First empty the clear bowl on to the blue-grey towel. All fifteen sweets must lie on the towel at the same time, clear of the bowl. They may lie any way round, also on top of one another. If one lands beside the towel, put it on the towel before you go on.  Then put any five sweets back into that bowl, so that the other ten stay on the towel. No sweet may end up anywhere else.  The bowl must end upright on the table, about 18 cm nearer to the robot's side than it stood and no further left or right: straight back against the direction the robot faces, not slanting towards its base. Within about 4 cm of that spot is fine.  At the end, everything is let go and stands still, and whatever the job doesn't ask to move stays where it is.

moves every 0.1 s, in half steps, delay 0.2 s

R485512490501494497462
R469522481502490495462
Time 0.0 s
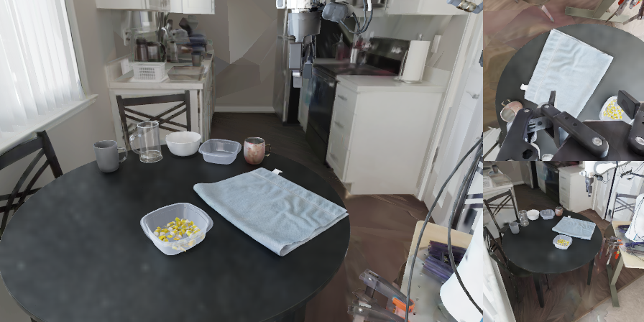C524 R540537451509599505458508409088e613453359

R438544461502478487466
R415562449504470482476
R397576443506464478486
R390584442508462477500
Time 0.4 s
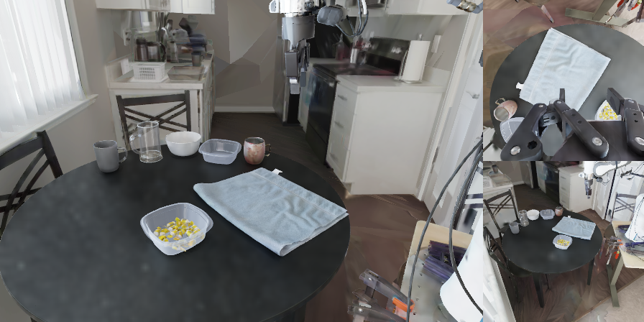C524 R533542445512599505466509406054e609453360

R387586444508462477500
R386582447510462476500
R383578450510462476500
R380576452510464476500
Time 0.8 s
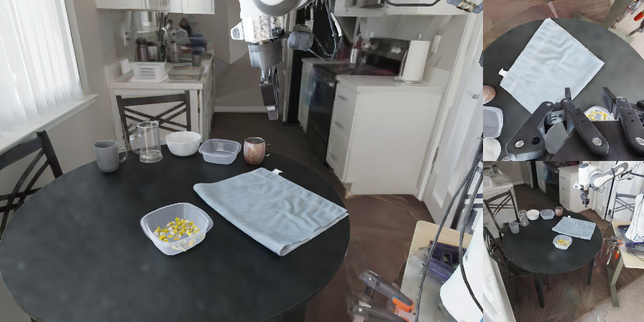C524 R516557432523597511491514401049e597456363

R375576452508464477500
R374576453508464477500
R375576452507464476500
R376576450509464475500
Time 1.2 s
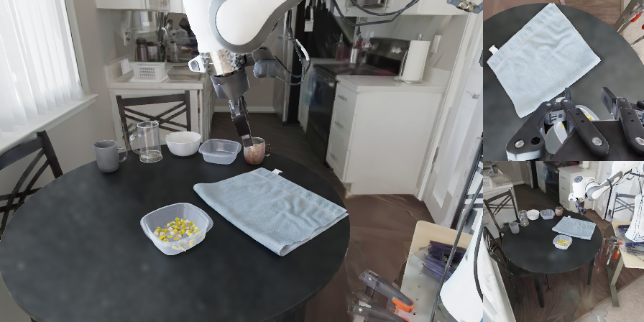C524 R501567423529594519510516402049e584460366

R376576450508464473500
R376578450508464473500
R377584451508464473500
R378590453506462474500
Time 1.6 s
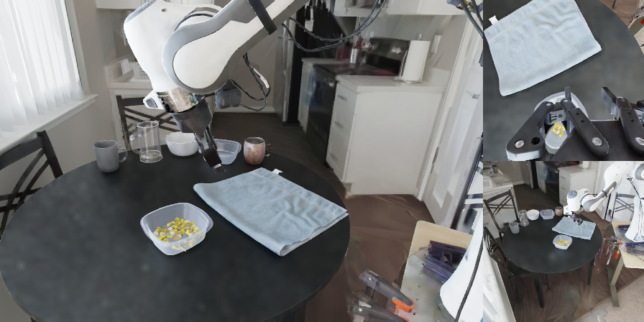C524 R484580413535589528531517406049e567470368

R389598461505466477500
R400604468505470479500
R423598481505478484500
R441590492504484486500
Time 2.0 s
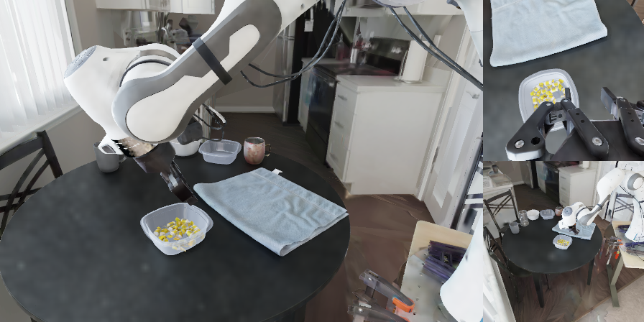C524 R469595403539585536549515414049e551483367

R460568502504490491500
R473548508503494494500
R481522511504496495500
R485504510
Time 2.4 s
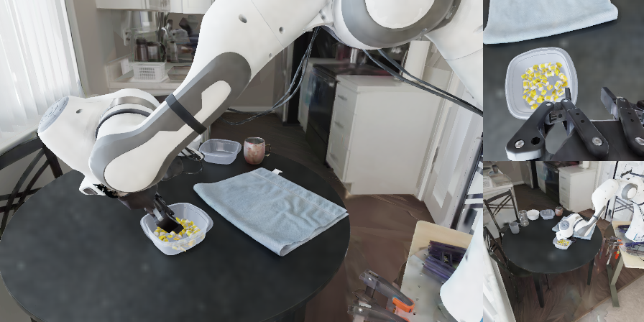C524 R464609401540583539554513417049e543495366

R489492509
R490490508
R493490508
R495492507
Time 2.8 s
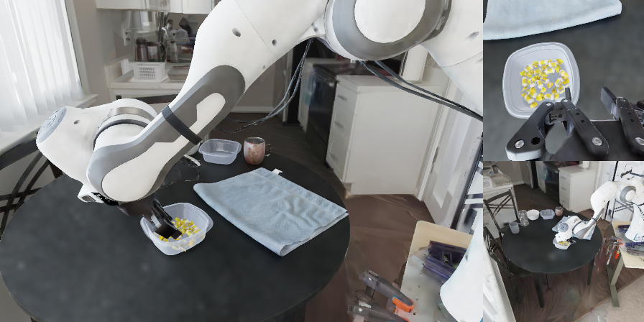C524 R462610401540583539554513417049e541498366

R496494505
R497498504
hold
hold
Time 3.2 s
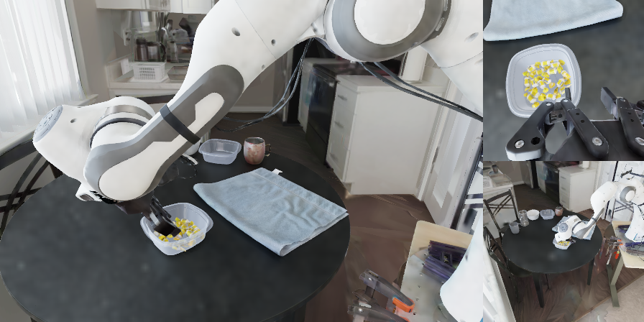C524 R462609402541582541555513418049e541498366

hold
hold
hold
hold
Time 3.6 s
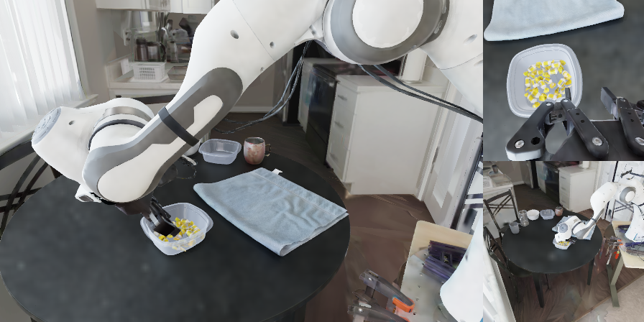C524 R462609403541581541556514418049e541499366

hold
R510516510
R519534522498498501500
R530560534
R536582540498494501500
R533592534
R527592528
R519576517496498505500
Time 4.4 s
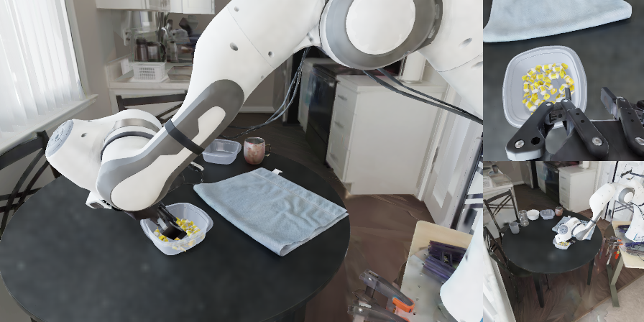C524 R466618408542580543557513419049e540501367

R512560509497500506500
R506536503497500506500
R502518499497502506500
R501508497497502506500
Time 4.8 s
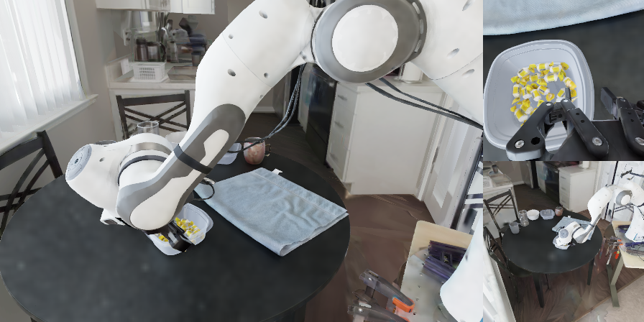C524 R468628411542580543558512420049e538505369

R501506497497502506500
R501506497497502506500
R501506497497502506500
R503506498
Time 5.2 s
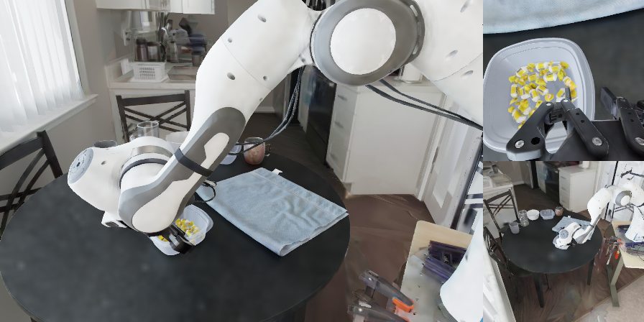C524 R468628411541581543558512420049e538505369

R507504496
R506500494
R505496493
R503492494
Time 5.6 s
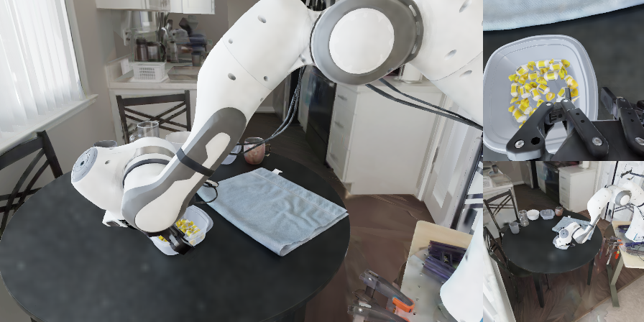C524 R468630411540582541558512419049e539505370

R503492496
R502494499
hold
hold
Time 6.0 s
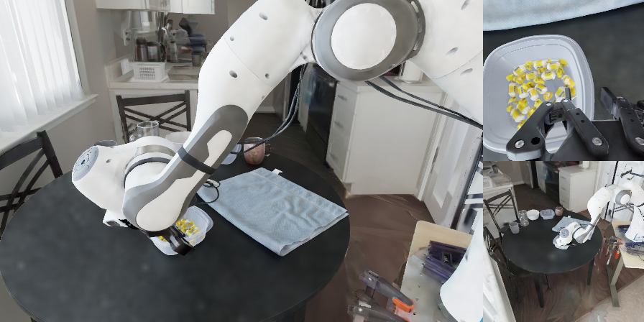C524 R468629410540582541557513419049e539504370

hold
hold
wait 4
R498502501502500499460
R498502501502500499460
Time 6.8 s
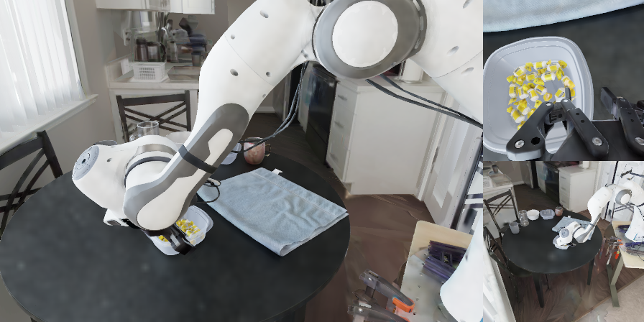C524 R469629410540582541557513419049e539504370

R498502501502500499460
R498502501500500500465
R498502501500500500475
R498502501500500500483
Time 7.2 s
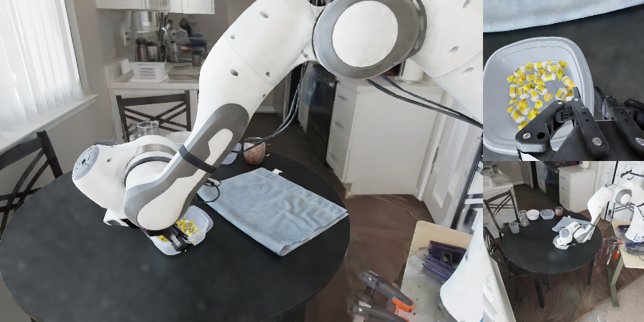C524 R469629410540582541557513419017e539504370

R498502501500500500483
R498502501500500500483
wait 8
R499478503
R501456506498498501490
R513428523494498506490
R526402538490496510490
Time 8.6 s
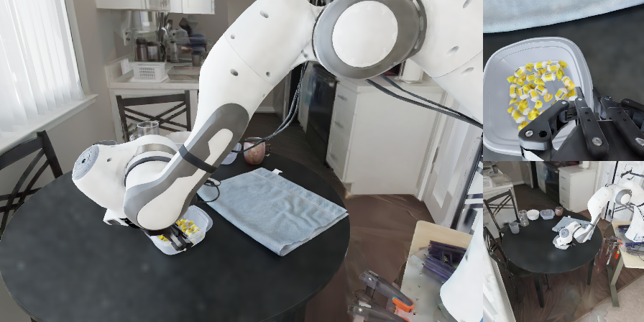C524 R468628411540582541557514419017e540502371

R548396562480494518490
R570400578474494523490
R591416587468494529490
R603432587465494531490
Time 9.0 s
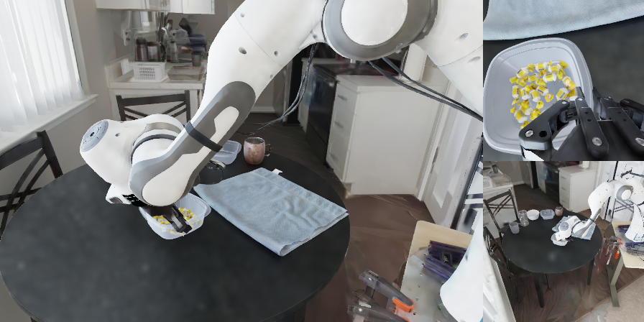C524 R468618421532586539558515420016e546494375

R607446582461492533490
R606454576460492536490
R600458573458492539490
R593460572457492542490
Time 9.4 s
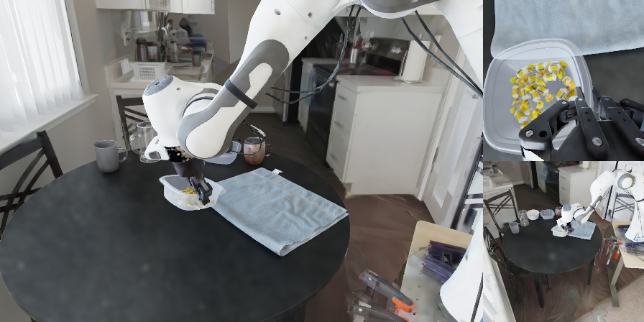C524 R480611440517596524558510419016e560482385

R586462573456492545490
R580464575457492547490
R572468572457492547490
R564472570458492548490
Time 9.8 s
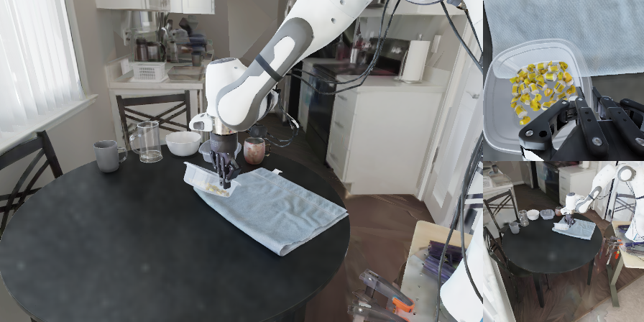C524 R494609455495600501557504418016e575477396

R554478564456492549490
R545486560454492548490
R533484559452492549490
R524480560453492551490
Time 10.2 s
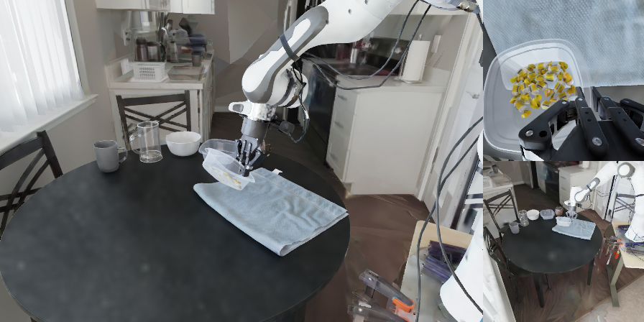C524 R507607468474595481558499418016e589479408

R516472553453494551490
R510464547454494553490
R504460532456496552490
R503458521456496552490
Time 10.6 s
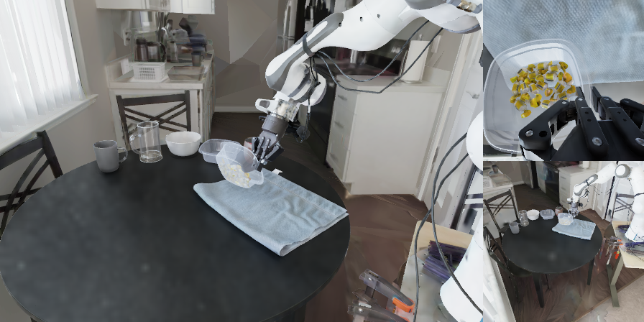C524 R515607476456580460559492420016e601488419

R503460498461498549490
R505462479464498547490
R505464451469498540490
R508462432475498534490
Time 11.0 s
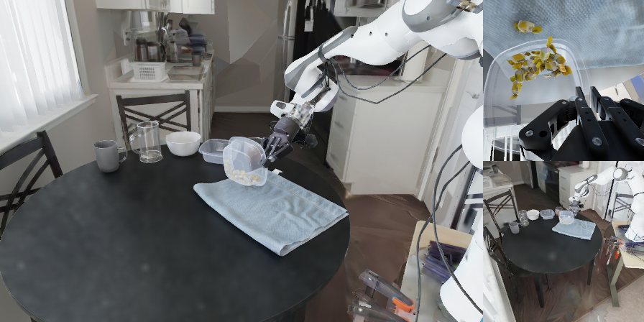C524 R520605478442560445561488422016e609498426

R509462413480498529490
R514462396482498526490
R520462384484498525490
R528462377485498522490
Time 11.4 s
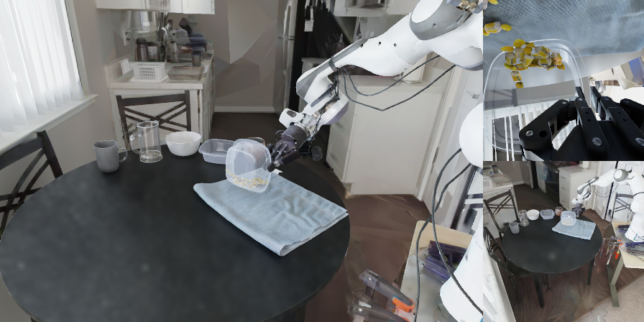C524 R522605469435546439562487423016e616502428

R533460374487498521490
R536458375486498519490
R538460374487500518490
R536460375487500518490
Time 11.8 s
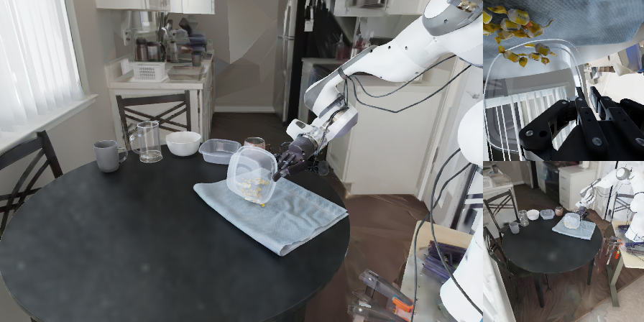C524 R526606453432533435564486425016e622500427

R533462379487500518490
R533462386489500517490
R526462406493500516490
R521462427493500513490
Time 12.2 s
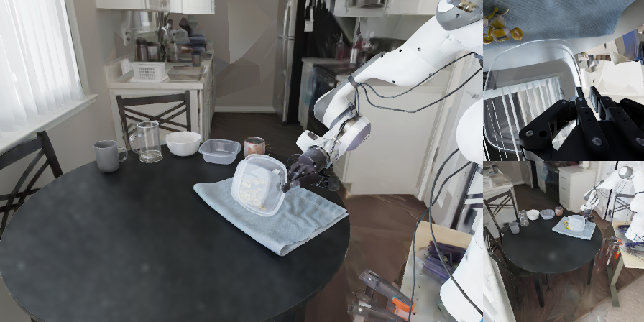C524 R530606437429523433565484426016e627497425

R512460452499500510490
R507460471499500507490
R504460482
R502460487
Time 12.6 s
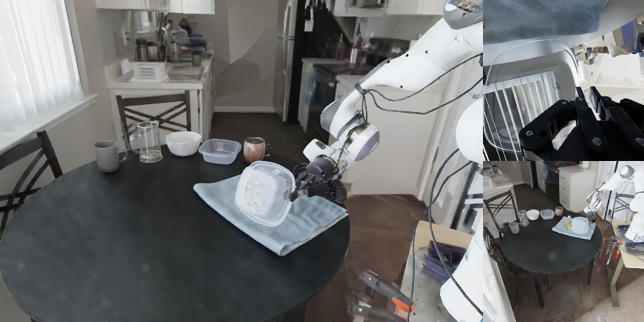C524 R533606430429518432566484426016e630497424

R502460487
R502462487
R503468489
R505478493
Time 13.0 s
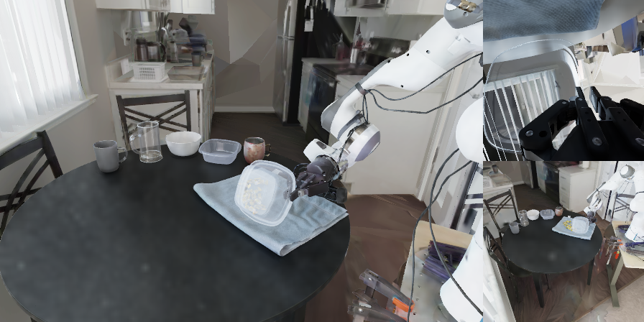C524 R532604429428516432566485426016e630496423

R503488498
R503496501
hold
R498504501
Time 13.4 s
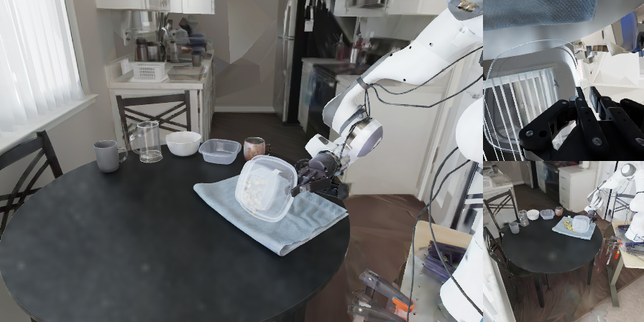C524 R533600428429517432566486426016e629492421

R497504502
R497504504
R497504504
R497504504
R497504504
R497504504
R497504504
R497504504
R498502505
R498502505
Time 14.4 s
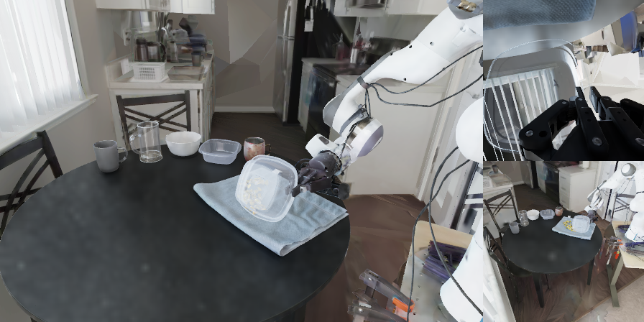C524 R533601427428517432566486426016e629492421

R498502505
hold
hold
hold
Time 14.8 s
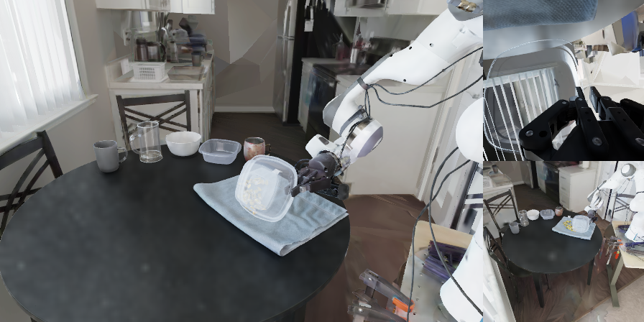C524 R533601428428516433566486426016e629493422

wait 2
R493498488509500491490
R486494476518500483490
R472492458533500468490
R467488441545498457490
R467490424554498445490
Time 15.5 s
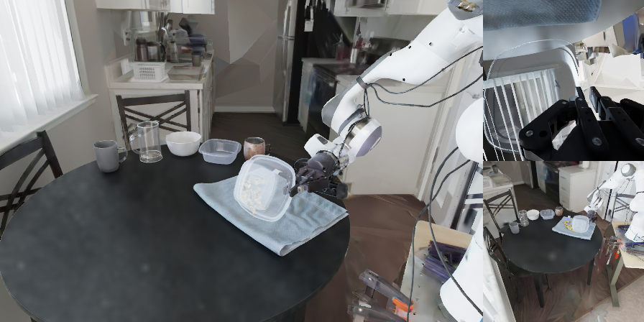C524 R530601428428521434565487425016e627489419

R473494414559496438490
R480506410563498433490
R487514411566500429490
R494522414569502427490
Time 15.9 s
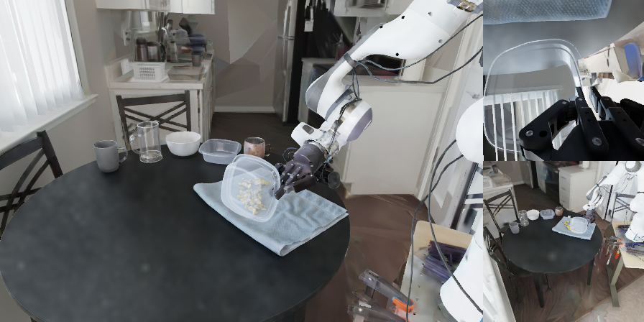C524 R518600417437554444564493423016e613472403

R497526420569504427490
R499520428572504428490
R495514434574506432490
R496510443575504433490
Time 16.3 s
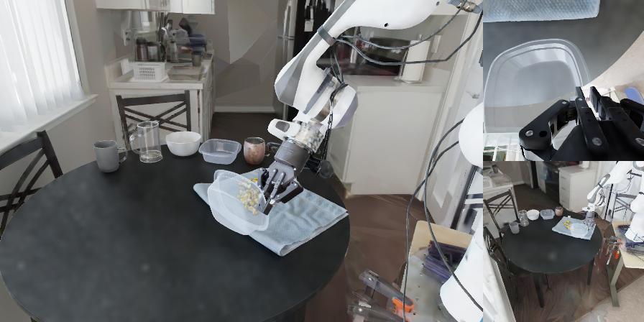C524 R512604402462585464563496423016e599460383

R492510448576506435490
R490514457571506442490
R492516473567508452490e465508487
R483524466574508448490e442520507
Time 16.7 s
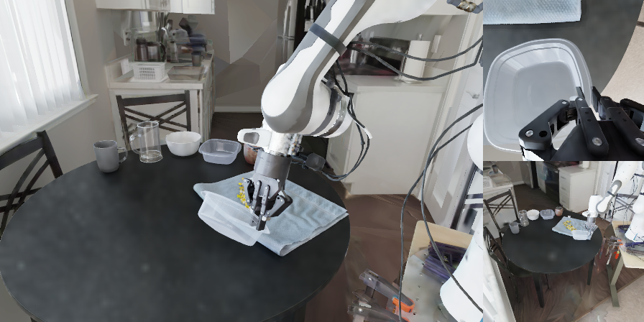C524 R510605394485598485564498423016e592458372

R477536462580506442490e410540527
R471548464586506436490e374562540
R469562476590506439490e344586548
R465574490587504443490e321610544
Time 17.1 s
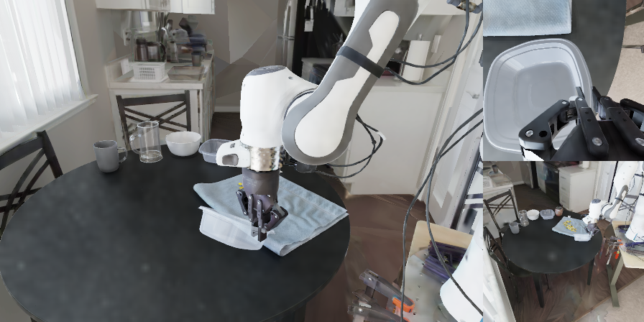C524 R512608388509599508565500424016e585461372

R462588501569504460490e328616540
R461600503545504475490
R472596511524506489490
R481580520513506495490
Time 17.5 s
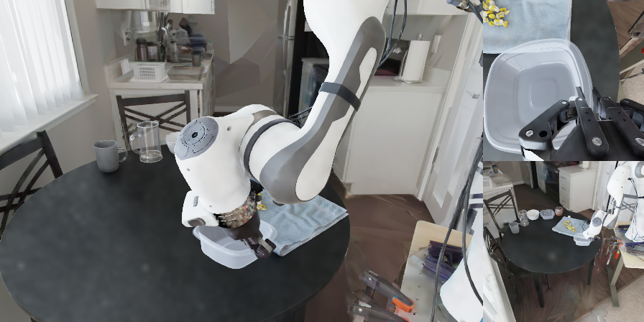C524 R510619384533584543567510427016e567472376

R484556520507504501490
R484538513506502503490
R487522505505500504490
R490518499
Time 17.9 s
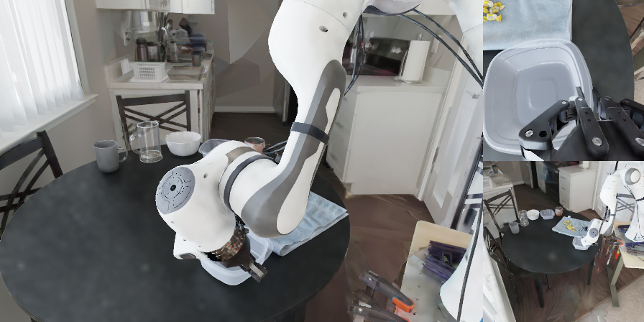C524 R509627387536582544566511425016e558479379

R494518497
R494518497
R494516497
R494516497
R494516497
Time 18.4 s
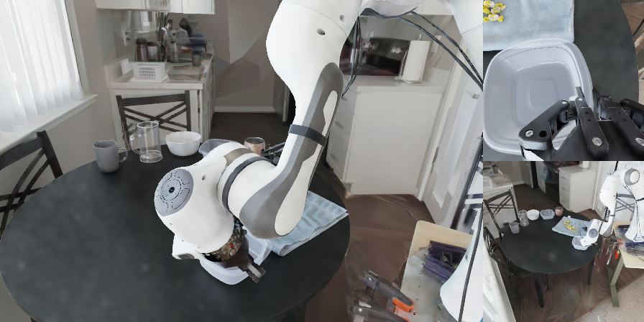C524 R508627387536582545566512426016e558480379

R495514496
R495512496
R496510497
R496510497
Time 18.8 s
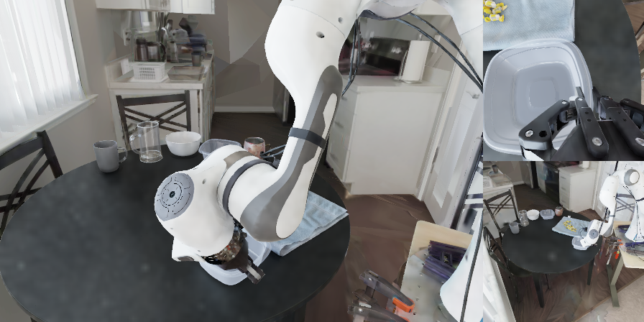C524 R508628387535581546565513426016e557481379

R496510497500498500534
R498510497500498500534
R498510497500498500533
R496504497500500500523
